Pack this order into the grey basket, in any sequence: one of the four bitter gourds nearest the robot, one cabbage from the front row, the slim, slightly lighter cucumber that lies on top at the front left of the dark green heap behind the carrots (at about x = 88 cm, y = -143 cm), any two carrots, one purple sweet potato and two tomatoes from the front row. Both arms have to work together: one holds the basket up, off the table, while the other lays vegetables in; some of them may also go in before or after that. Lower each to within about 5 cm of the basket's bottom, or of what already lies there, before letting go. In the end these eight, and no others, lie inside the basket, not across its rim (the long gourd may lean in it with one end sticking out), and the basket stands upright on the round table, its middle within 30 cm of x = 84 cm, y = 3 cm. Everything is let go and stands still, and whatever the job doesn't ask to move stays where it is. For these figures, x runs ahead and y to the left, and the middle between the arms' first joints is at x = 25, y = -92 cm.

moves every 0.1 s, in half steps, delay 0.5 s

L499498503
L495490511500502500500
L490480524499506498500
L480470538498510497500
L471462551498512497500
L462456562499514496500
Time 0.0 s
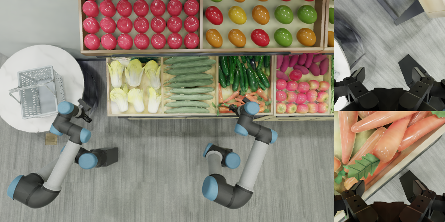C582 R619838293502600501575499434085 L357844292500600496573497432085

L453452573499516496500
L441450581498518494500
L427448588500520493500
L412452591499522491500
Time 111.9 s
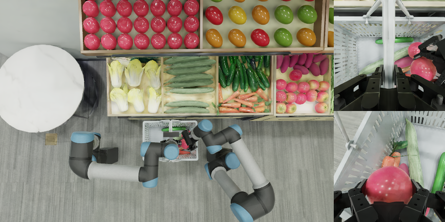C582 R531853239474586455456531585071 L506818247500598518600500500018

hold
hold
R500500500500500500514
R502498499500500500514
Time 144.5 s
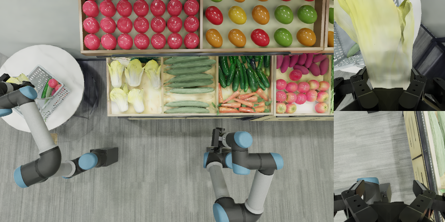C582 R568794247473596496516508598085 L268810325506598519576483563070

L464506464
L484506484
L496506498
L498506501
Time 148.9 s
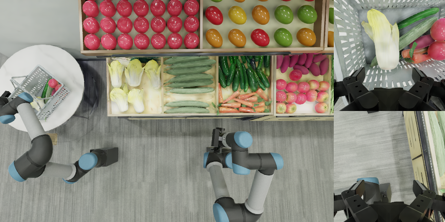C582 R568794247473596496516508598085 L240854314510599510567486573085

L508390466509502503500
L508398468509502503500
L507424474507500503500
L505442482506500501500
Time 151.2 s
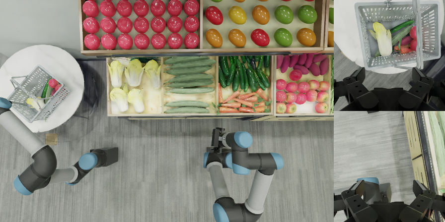C582 R568794247473596496516508598085 L241812302506597522569480569085

done
